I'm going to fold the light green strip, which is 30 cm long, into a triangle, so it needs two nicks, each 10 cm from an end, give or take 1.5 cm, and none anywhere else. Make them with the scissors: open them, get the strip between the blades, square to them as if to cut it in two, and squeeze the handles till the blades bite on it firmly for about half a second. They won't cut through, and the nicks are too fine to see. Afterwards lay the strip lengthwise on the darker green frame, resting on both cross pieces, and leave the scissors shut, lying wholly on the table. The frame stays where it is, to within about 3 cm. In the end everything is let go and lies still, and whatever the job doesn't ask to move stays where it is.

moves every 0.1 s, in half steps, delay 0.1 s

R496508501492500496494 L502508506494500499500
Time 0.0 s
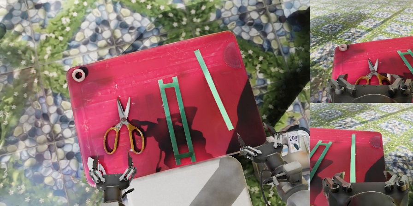C581 R571769277476561576594496533088e627691145 L467763258493556582600503507089e472692112

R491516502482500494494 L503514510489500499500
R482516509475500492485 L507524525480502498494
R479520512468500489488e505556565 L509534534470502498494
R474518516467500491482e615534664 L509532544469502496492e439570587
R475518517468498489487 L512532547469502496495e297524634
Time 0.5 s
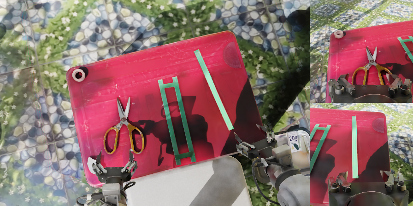C581 R569775277482578560595497533072e629698157 L469771260495572569600502505083e467700122

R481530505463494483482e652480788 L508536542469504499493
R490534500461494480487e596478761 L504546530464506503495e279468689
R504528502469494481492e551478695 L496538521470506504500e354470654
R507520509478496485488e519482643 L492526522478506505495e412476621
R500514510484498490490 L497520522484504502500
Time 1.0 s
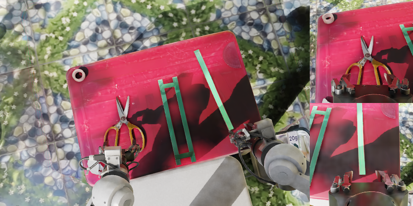C581 R564780278488592537594498535051e652697205 L472779268498587550600500504076e429700154

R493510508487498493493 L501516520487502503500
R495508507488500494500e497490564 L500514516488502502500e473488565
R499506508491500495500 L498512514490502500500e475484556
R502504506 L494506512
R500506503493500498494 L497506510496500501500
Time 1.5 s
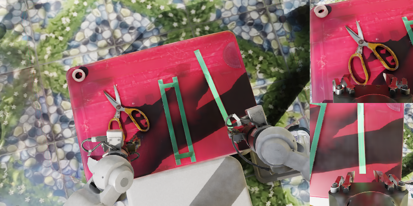C581 R563782279493596526593497536043e651696222 L472783271499592540600500503073e421698171

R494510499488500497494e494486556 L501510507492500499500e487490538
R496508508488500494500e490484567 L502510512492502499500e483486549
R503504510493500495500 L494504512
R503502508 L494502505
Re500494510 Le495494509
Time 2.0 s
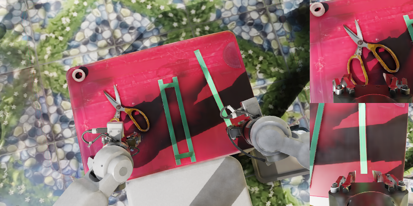C581 R562784280495598518593498536038e649694232 L473785273500594535600499502073e419696179

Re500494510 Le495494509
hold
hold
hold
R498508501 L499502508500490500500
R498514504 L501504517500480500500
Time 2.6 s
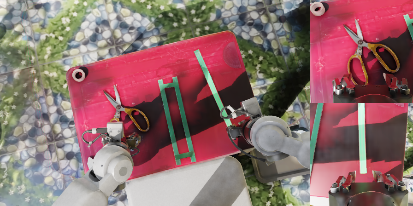C581 R562784280496598518593498536038e649693233 L472785273499594535600500503073e419696180

R498524507502498499500e496490527 L509504531500472500500e518520539
R495530509e495484535 L510506535500466500500e520520551
R502526509 L505504542502464499500
R503522508 L508506539500464497500
R498518501e499486524 L506508536500468500500
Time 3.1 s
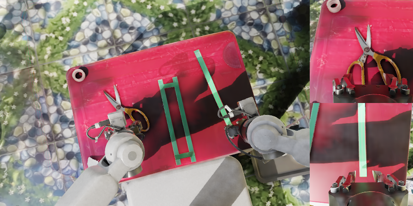C581 R562790281496598518593497537038e648691237 L472787281489594533595500532073e425702188

R498516501e499480531 L507508535502470499500e530520540
R502510503 L505516519502482499500e512506528
R504506502 L502520509
R500504500e501482520 L504520499
R501504502e501478527 L506516501
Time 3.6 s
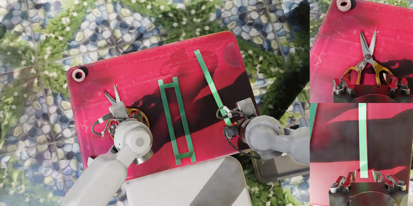C581 R561793281496598518593497537038e648690241 L473790286483594531588500547073e430706194

R502502503 L506516501
R501504502 L506516501
R500502500 L504512499
R500502500e499482521 L504510499
R498502501e499480524 L507510499e496494508
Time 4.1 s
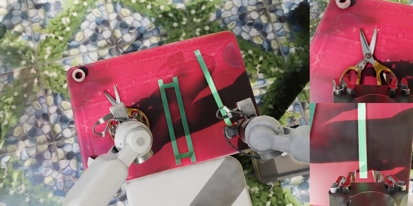C581 R561794281496598518593497537038e647687244 L473793287483594531588500547073e431707194

R504502505 L507506499e496494508
hold
hold
hold
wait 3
R500502500500498500494 L500498497500500500479
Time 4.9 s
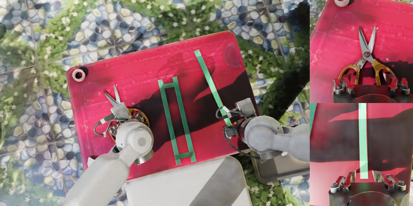C581 R561794281496598519593497537038e647685247 L474794286484594531588500547073e430706195

R500504500500498500494 L503496495500500500479
R502502499500500500488 L505498493500500500466
R500502497500500500490e498488514 L505500491499500498476
R500502497500500500470e498488514 L503500490499500498460
R499502496498498501474 L501500494500500500464
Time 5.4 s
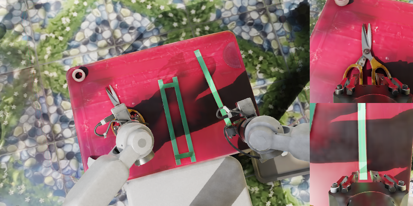C581 R561794282496598519593497537022e647684248 L474794285484594531588499547032e430706194

R499500498498500501484 L500500497500500500472
R502500499500500500483 L502500499498500501472
R502500499500500500483 L502500499498500501472
R502490499 L503492500
R500480500 L501486502
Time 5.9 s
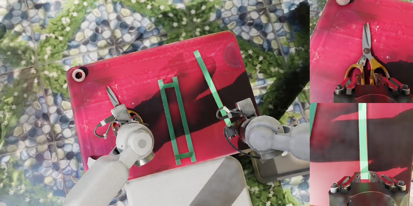C581 R561794281495598518593498538017e647683249 L474794285484594530588500547029e430706194

R497462502 L501478502
R495448504 L498470504
R492448519509492498490e505472519 L497480510503504500490
R490458529513488497490e497476525 L498490514503508500490
R490468526513488497490 L496498511500508500490e487486516
